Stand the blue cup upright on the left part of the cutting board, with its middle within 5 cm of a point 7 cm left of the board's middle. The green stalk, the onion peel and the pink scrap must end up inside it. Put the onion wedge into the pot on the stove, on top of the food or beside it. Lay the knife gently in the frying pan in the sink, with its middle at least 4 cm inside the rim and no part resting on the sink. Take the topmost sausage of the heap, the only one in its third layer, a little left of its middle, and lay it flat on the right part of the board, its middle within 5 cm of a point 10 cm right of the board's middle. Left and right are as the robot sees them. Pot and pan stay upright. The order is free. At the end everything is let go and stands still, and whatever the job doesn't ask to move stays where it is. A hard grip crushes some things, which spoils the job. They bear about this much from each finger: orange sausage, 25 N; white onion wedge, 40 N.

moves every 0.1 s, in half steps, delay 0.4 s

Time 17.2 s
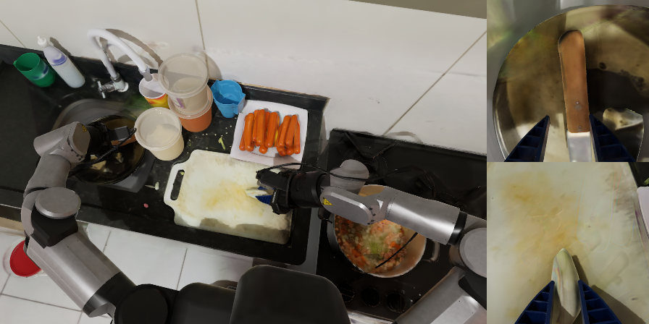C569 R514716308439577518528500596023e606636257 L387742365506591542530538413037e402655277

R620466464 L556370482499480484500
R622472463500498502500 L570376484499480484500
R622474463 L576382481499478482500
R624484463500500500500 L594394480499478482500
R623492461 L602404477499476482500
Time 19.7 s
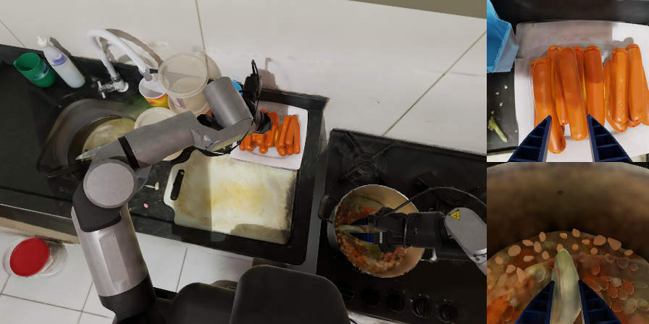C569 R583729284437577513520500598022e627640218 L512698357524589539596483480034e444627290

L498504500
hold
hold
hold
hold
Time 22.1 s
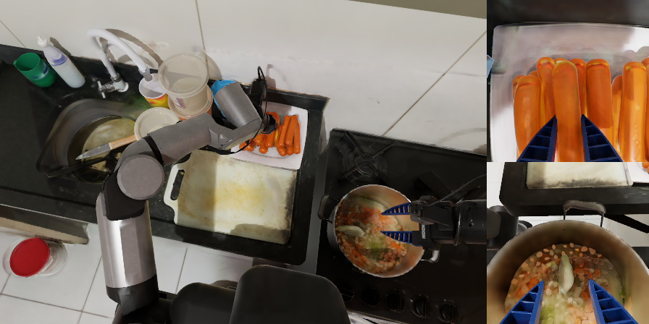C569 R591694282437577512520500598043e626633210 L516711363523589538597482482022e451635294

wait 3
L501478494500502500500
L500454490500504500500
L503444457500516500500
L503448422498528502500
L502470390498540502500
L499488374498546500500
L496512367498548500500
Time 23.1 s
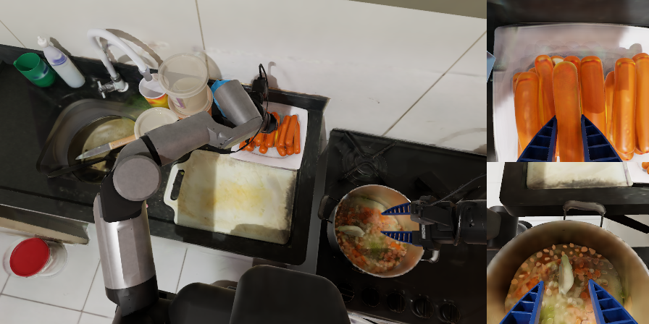C569 R590694282437577513520500598043e626633210 L516706360524590537596483478022e449633293

L498524368500550498500
L498538379502544498500
L498548391502538498500
L499556419502528498500
L497562444502520498500
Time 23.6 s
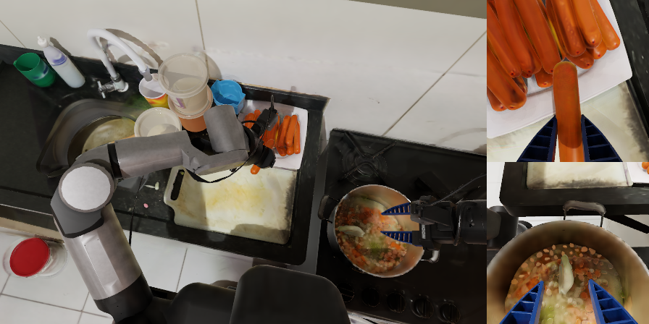C569 R590694282437577513520500598043e626633210 L517703330535591524581483444022e435627288

L495554470500510500500
L496542487
L499522496500500500514
L497508496500500500514
L498500500500500500509
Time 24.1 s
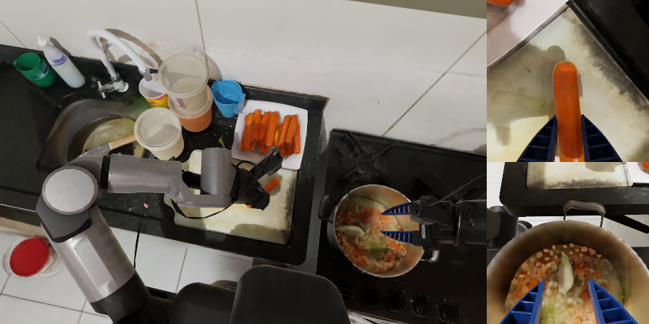C569 R590694282437577513520500598043e626633210 L517716309543589515562483424022e428629286

hold
hold
hold
hold
hold
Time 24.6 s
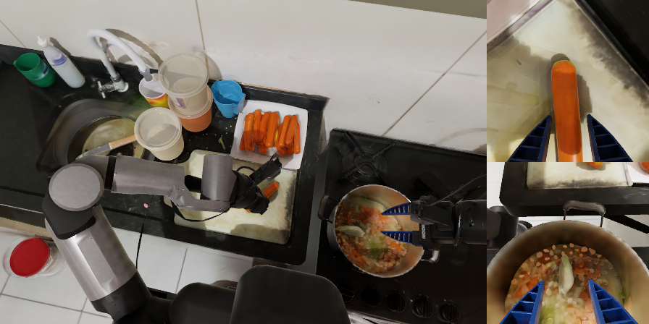C569 R590694282437577513520500598043e626633210 L517720307543589514562482423034e428630287

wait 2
L494474503
L488446504502500500500
L489420540510494500500
L488414571515492504500
L483424604519490505500
L476440622523488504500
L463454628523486504500
L454462625521486507500
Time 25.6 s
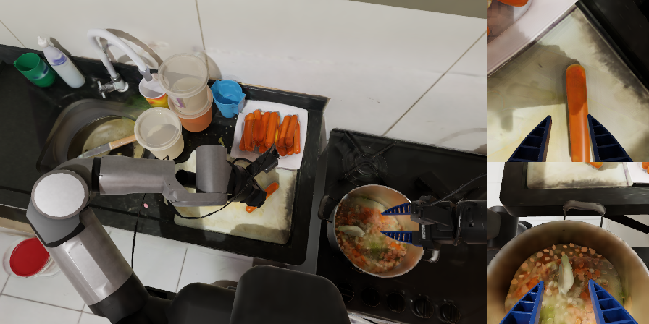C569 R590694282437577513520500598043e626633210 L514709313541590518564486424034e425627284

L452466626519486507500
L454468623519488505500
L458478614515490504500
L467488603511490502500
L485506578506494501500
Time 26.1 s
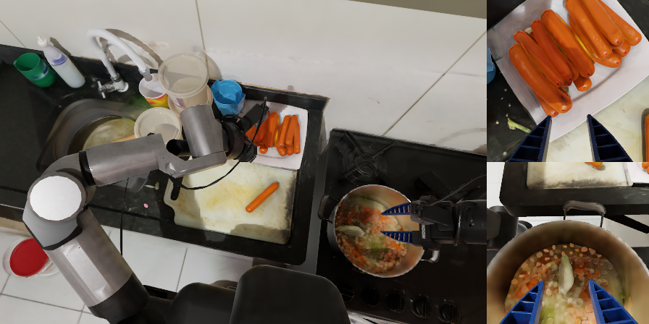C569 R590694282437577513520500598043e626633210 L505695344533586540572504431034e426626284

L495520558
L501518528
L501506508
L504500499
hold
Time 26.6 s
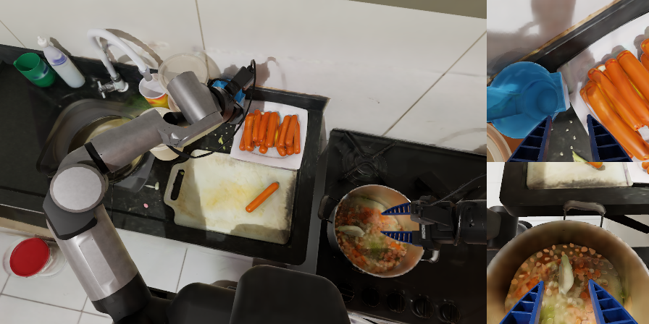C569 R590694282437577513520500598043e626633210 L497691370528581551576514437034e431629288

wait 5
L508512511506492497500
L514524522509486494500
L516534522510490496500
L512534522508492497500
L509530517504494497500
L505524515
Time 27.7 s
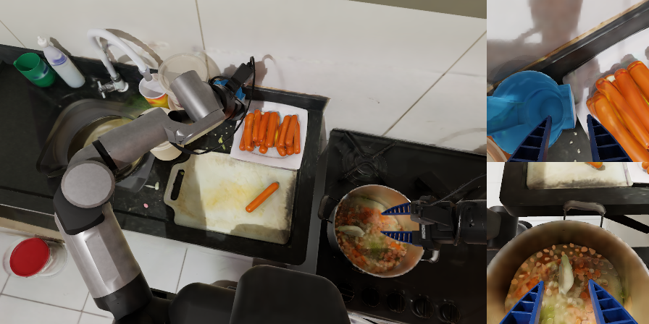C569 R590694282437577513520500598043e626633210 L498693375527579554580513441034e434631289

L502514514
L500510510
L499504506500500502466
L498502502500500500466
L498500500500500500480
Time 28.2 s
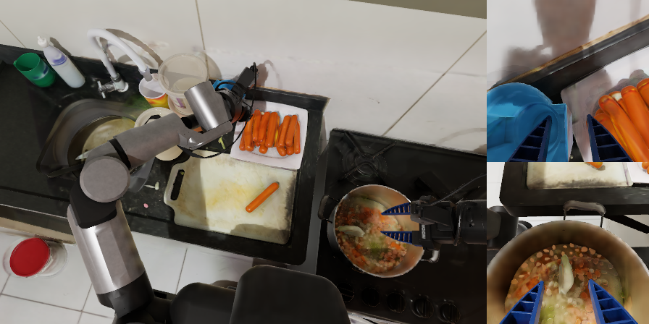C569 R590694282437577513520500598043e626633210 L501700379526576559583513446034e437633292

hold
hold
hold
L505494493
L511490484
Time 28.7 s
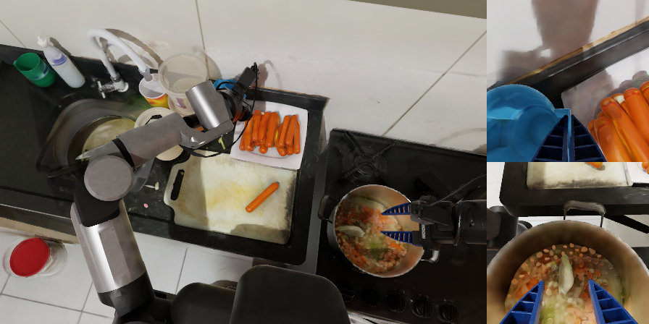C569 R590694282437577513520500598043e626633210 L501701380526576559583514446002e438634292

L507474479
L496460476
L500446474
L509442470
L507462483
L505484495
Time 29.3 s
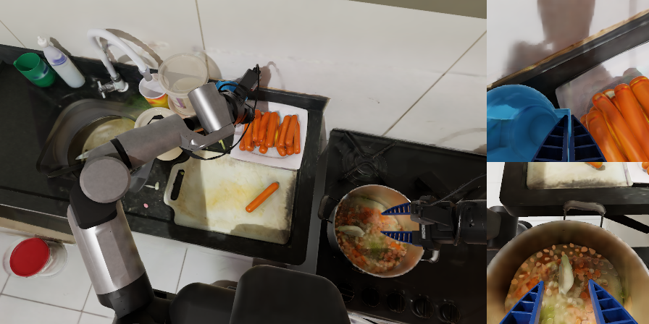C569 R590694282437577513520500598043e626633210 L502698376526577559583514446002e437632291

hold
hold
hold
L508486487500502500499
L518472475498506500499
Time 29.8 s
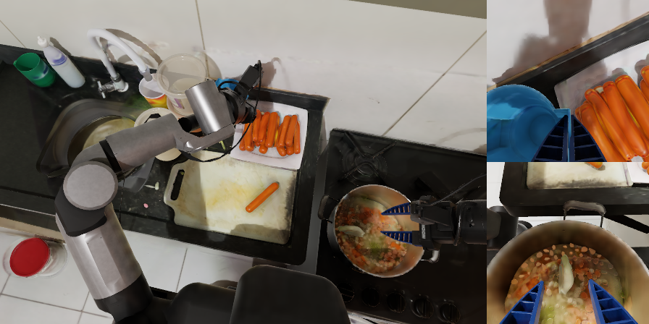C569 R590694282437577513520500598043e626633210 L503690372526576559583514446002e436627288

L541448467498516500499
L559434466496522503499
L562424449496530501499
L559424429494538501499
L505458410496538499499
L462488397497540496499
L428518397495538497499
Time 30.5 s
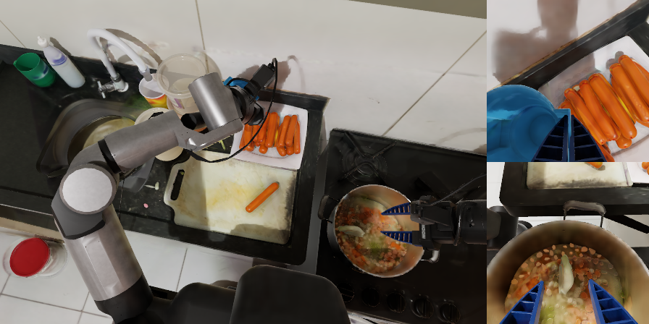C569 R590694282437577513520500598043e626633210 L512680364532579553574514435002e436624286

L425526401497536494499
L419532406499532494499
L421534406499530494499
L421536406499526494499
L421538406501522492499
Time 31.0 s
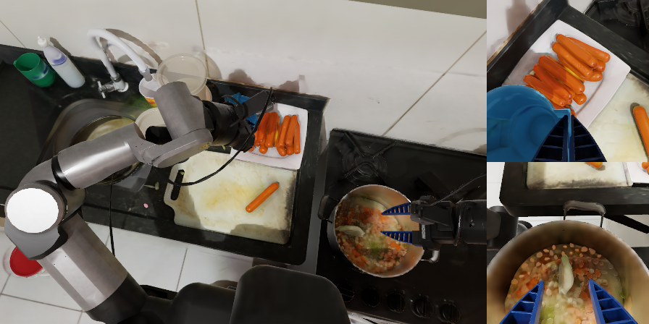C569 R590694282437577513520500598043e626633210 L507675339549580535546510412002e419625278

L433542414501518494499
L442548421499512496499
L462556444497508496499
L476562466497506496499
L489552482
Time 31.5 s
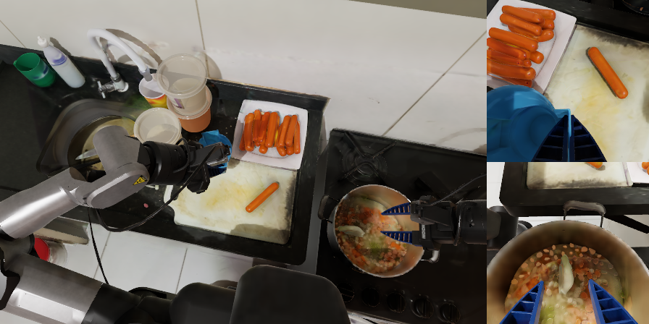C569 R590694282437577513520500598043e626633210 L488684314561577521522510403002e395633258

L494542491
L498522498500500500522
L498508498500500500522
L498502500500500500515
hold
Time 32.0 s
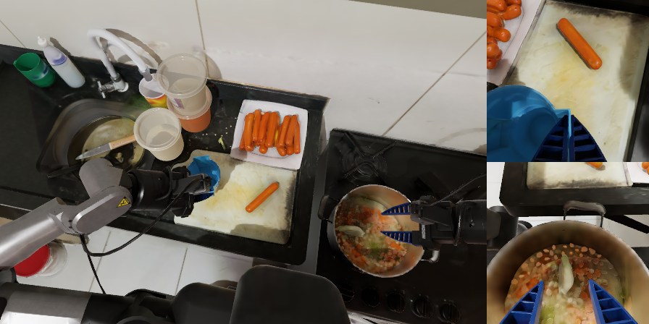C569 R590694282437577513520500598043e626633210 L480697304564575517515509402002e389637246

hold
hold
hold
hold
hold
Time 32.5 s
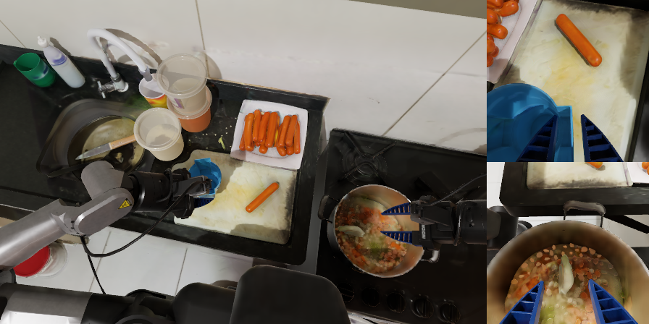C569 R590694282437577513520500598043e626633210 L480699303564575517515509402023e388638245

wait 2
L491476495
L482454491501502504500
L469432475509510515505
L459424452512518524505
L425458462514530536500
L393496477514538544500
L383524501510538545500
L385538517508542545500
L393556524502542546500
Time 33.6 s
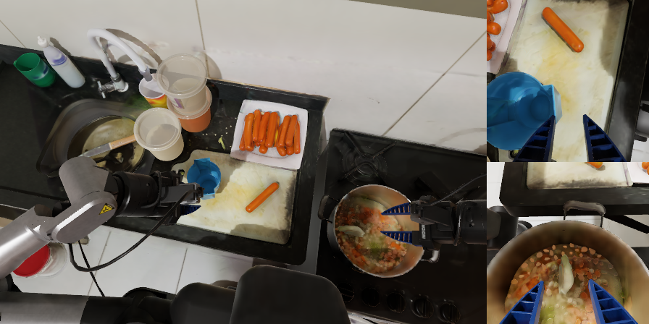C569 R590694282437577513520500598043e626633210 L471688295553584513503513401027e387638241

L399566527497542545500
L417568522496534535500
L432566518494526527500
L457560511495516517500
L479554506496508511500
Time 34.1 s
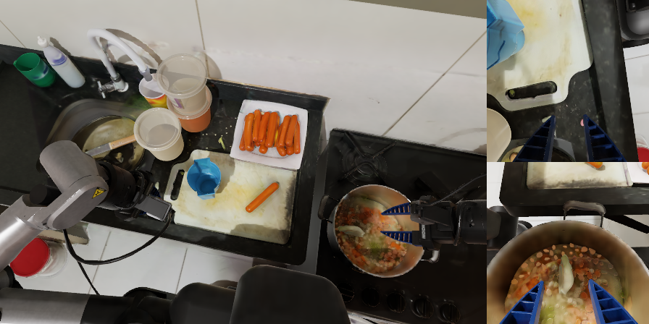C569 R590694282437577513520500598043e626633210 L442697297518598505458512410027e388637243

L490530502499504504500
L498510498
hold
hold
hold
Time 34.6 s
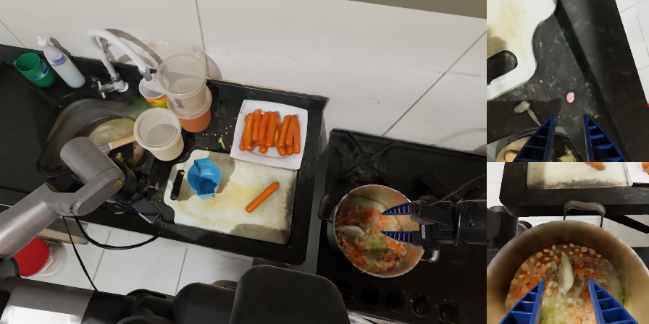C569 R590694282437577513520500598043e626633210 L429712301500600500442500418027e390637248

L500518500
L502534500
L502542498
L502540498
L500534498
L500528498
L500520498
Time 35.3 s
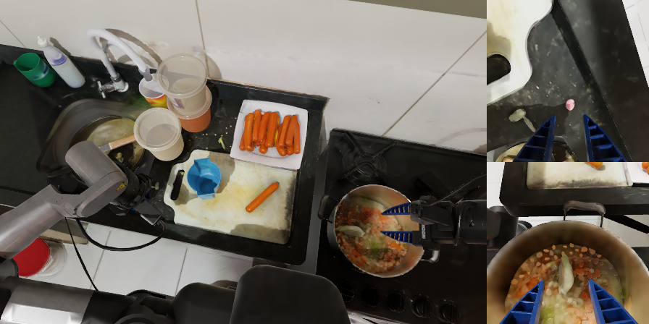C569 R590694282437577513520500598043e626633210 L429717301500600501442500419027e390637249

L500514498
L502506500
hold
hold
hold
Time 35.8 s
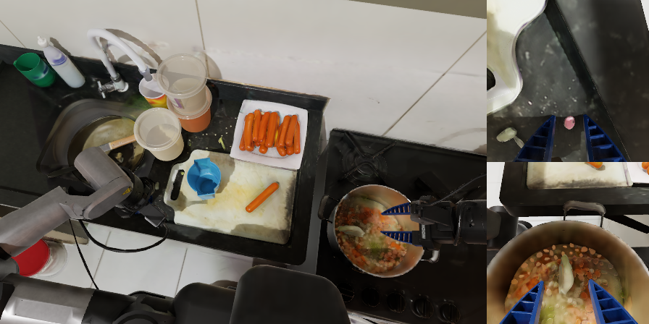C569 R590694282437577513520500598043e626633210 L429724301500600500442500419027e390638250

L500502500
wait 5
L500502500500502500494
L500502500500502500494
L500502500500500500489
L500502500500500500489
L500502500500500500490
L500500498500500500492
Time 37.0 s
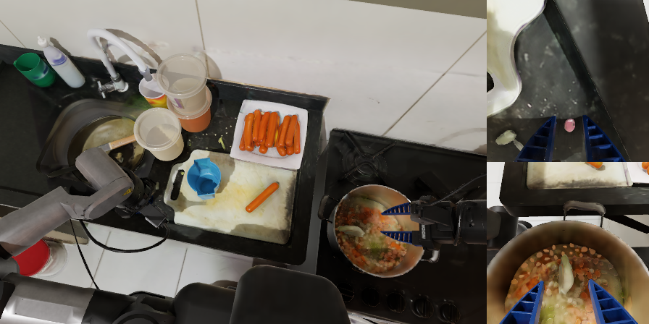C569 R590694282437577513520500598043e626633210 L430724301500600500441500419024e390638250

L500500498500500500494
L500500500500500500495
L500500500500500500495
L500500500500500500495
L500500500500500500504
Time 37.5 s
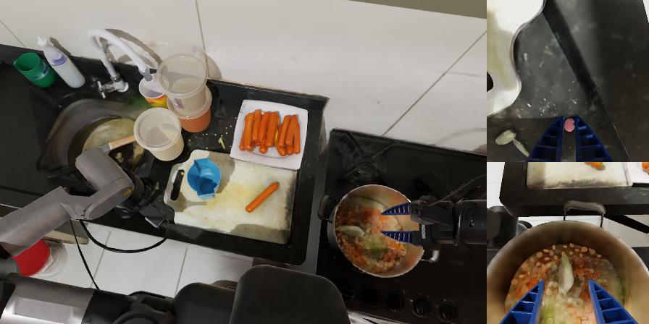C569 R590694282437577513520500598043e626633210 L429724301499600500441500419010e390638250

hold
hold
hold
L504476499500498500500
L508452501500496500500
L533422515502484500500
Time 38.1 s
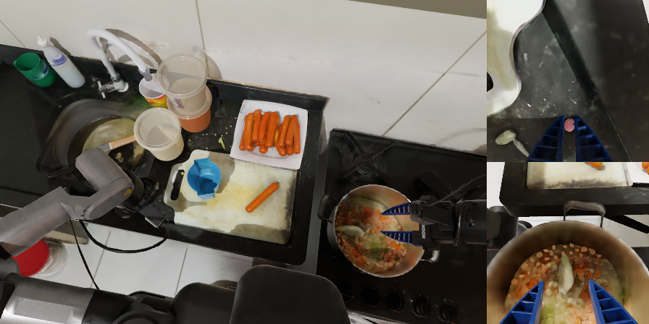C569 R590694282437577513520500598043e626633210 L429724301499600500441500419010e390638251

L554406521502472500500
L582400529504464499500
L597400532502458500500
L608404537502456500500
L610404540504448501500
L618432541504452501500
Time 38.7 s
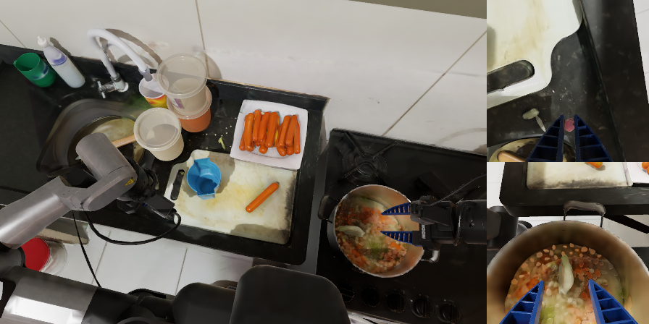C569 R590694282437577513520500598043e626633210 L437708302499600499456498410010e394634255

L624464540502456500500
L590536529500464500500e588466538
L554594517500472500500e558488529
L511612504499484504500
L500602498
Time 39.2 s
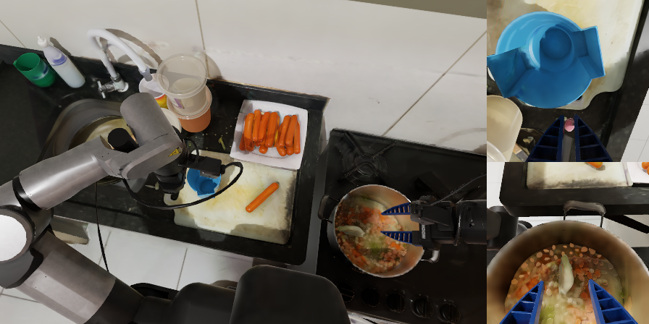C569 R590694282437577513520500598043e626633210 L466689311500600499499499400010e413620270

L497580496
L497560494
L500530498498500500514
L498510498498500500510
L500500502500500498505
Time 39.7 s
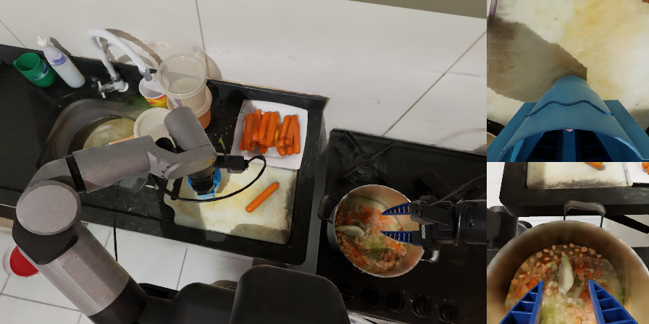C569 R590694282437577513520500598043e626633210 L476709315500600500516500401010e425618278

hold
hold
hold
hold
hold
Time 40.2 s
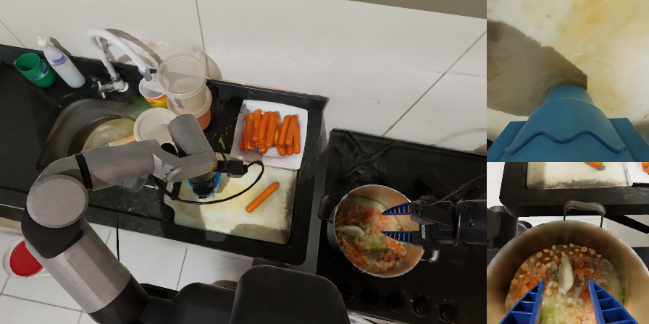C569 R590694282437577513520500598043e626633210 L475715315499600499516499401019e426620280

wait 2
L502468500
L502434500
L503394504
L503374504502504500500
L466390506504512497500
L426418504503518493500
L389480504501520494500
L375526507501522494500e415534451
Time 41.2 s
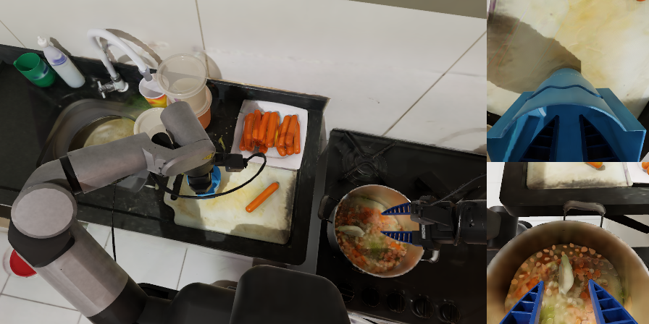C569 R590694282437577513520500598043e626633210 L475700314499600498515498401019e423618276

L372564501497522494500e421544454
L381574506499522494500
L399578503499518494500
L417576500499514496500
L447568499500508498500
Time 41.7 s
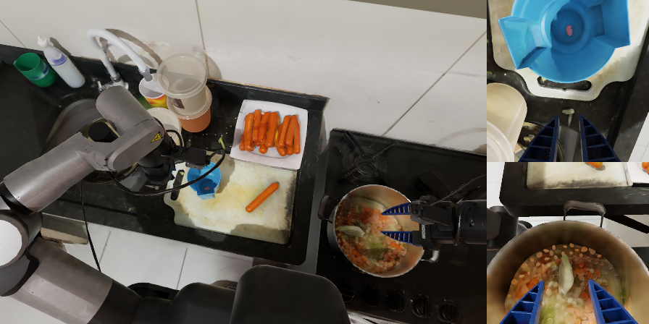C569 R590694282437577513520500598043e626633210 L452692316504600499495499400019e408621266

L471564497498502498500
L489536496
L493512495
hold
hold
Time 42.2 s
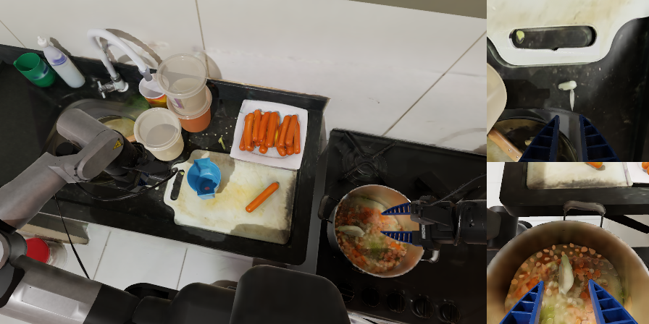C569 R590694282437577513520500598043e626633210 L431710317508600499481501402019e396631259

L500518500
L502534500
L501542496
L501540496
L501534496
L501528496
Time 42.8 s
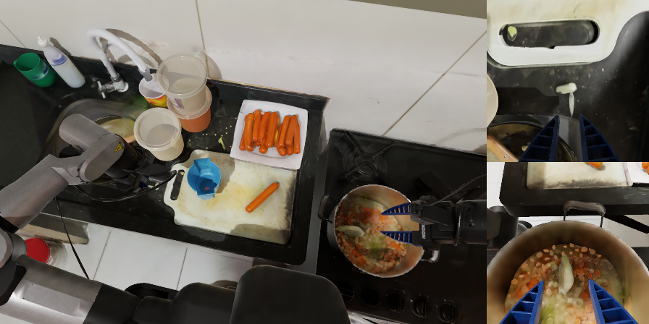C569 R590694282437577513520500598043e626633210 L431715317509600499481500402019e396632259

L500520498
L500516498
L500508498500502502494
L500504498500502502494
L500502498500500502491
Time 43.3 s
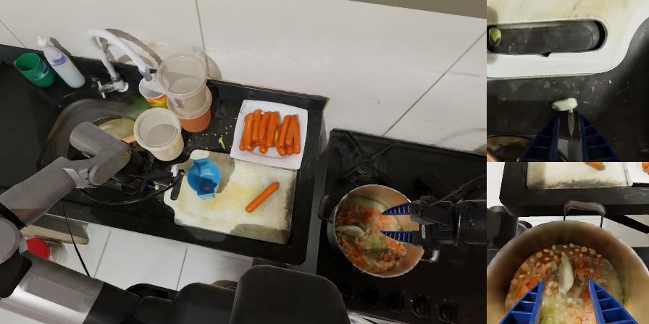C569 R590694282437577513520500598043e626633210 L431723317509600498481500402019e397632261

L500502498500500500492
L500502500500502500494
L500500498500500500495
hold
hold
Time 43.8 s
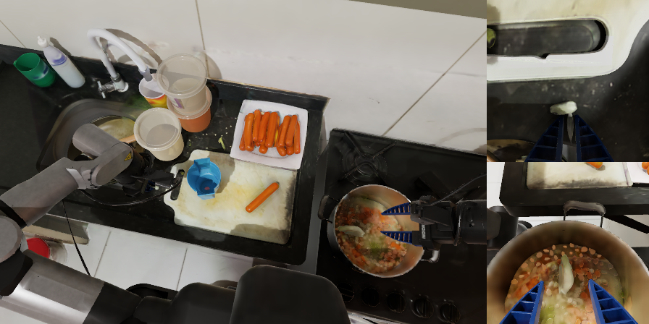C569 R590694282437577513520500598043e626633210 L431724317508600498481500402008e397632262

L500500500498502500504
hold
hold
hold
hold
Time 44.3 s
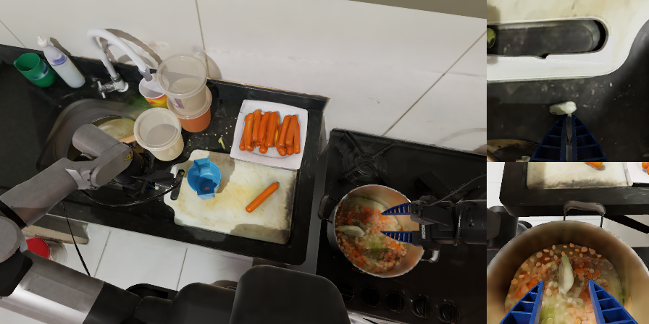C569 R590694282437577513520500598043e626633210 L431724316508600498481500402005e397633262

L502480498
L503458495500498500500
L518430487502494500500
L530414473502492502500
L550404461505490503500
L563402453503486504500
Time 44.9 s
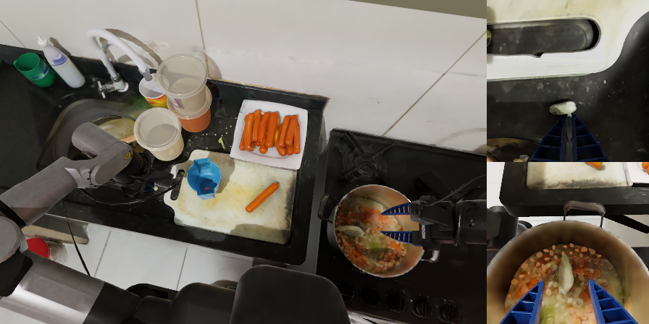C569 R590694282437577513520500598043e626633210 L431722316507600497481498402005e397632261

L584408472503486504500
L596414494503484504500
L606428515503484506500
L611440530503484506500
L614474540503486506500e619428543
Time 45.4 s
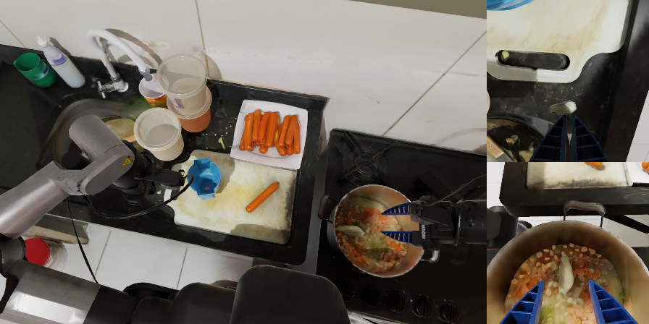C569 R590694282437577513520500598043e626633210 L442700306505600497494498400005e398629258

L611504544501486504500e623444542
L564558530501488506500
L525602514501490504500
L500608498
L497590496
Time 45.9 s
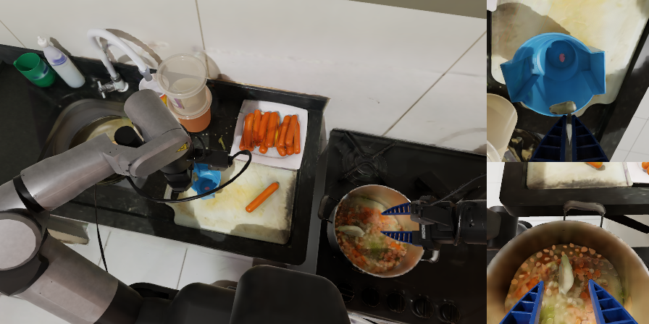C569 R590694282437577513520500598043e626633210 L470687312501600499510499401005e418613268

L497568496
L497554496
L500528498500502500514
L500510498500502500514
L502500500500500500510
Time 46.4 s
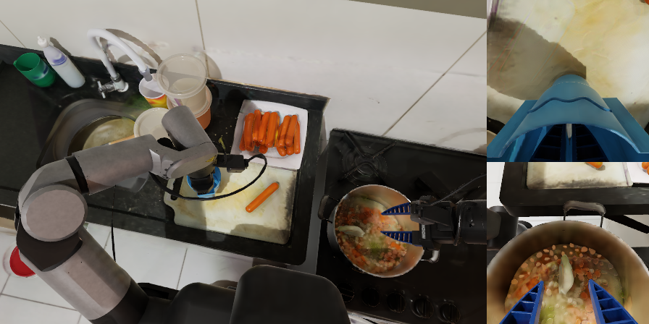C569 R590694282437577513520500598043e626633210 L475708315500600500516500401005e429613275

hold
hold
hold
hold
hold
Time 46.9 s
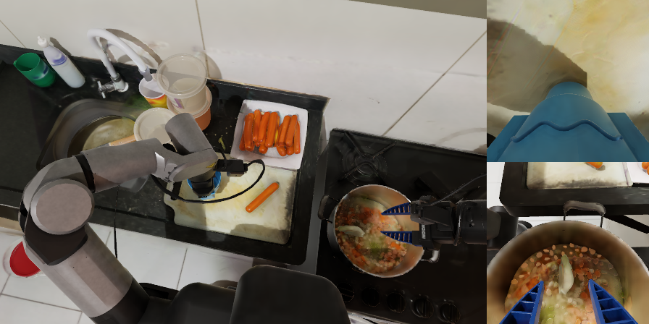C569 R590694282437577513520500598043e626633210 L475714315499600500516500401018e429615277

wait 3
L500468500
L500436500
L505398505502506498507
L505378503502512498507
L513382530506538499500
L519398556506562501500
L527456575504568501500
L529504588504568501500
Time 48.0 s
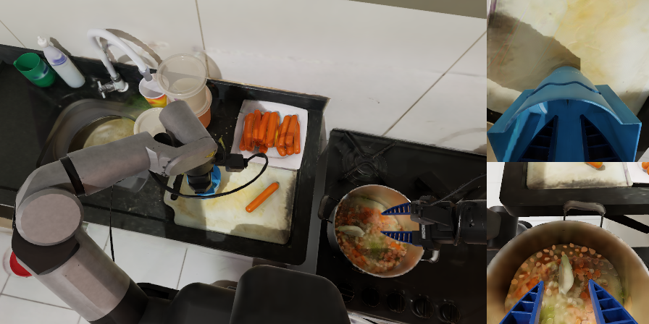C569 R590694282437577513520500598043e626633210 L475699314499600498513498401023e429612274

L522542582503566504500e556528545
L520554574503568504500e551532540
L516568568503568506500
L515576566503568508500
L514582559501562508500
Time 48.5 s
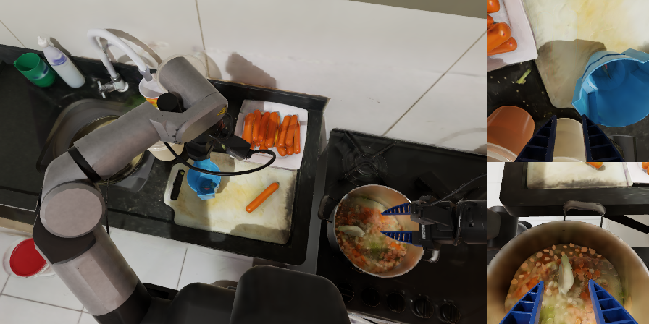C569 R590694282437577513520500598043e626633210 L481685330499600504455503411025e438614279

L513584555501556506500
L506576537501536504500
L504566522498520502500
L502534510500510500500
L498512502
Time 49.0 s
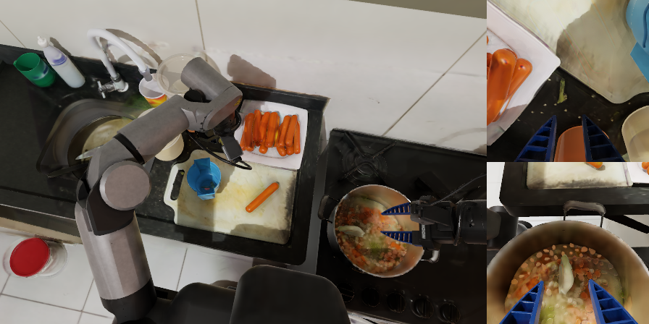C569 R590694282437577513520500598043e626633210 L486703347497600508411501455025e448624289

hold
hold
hold
hold
hold
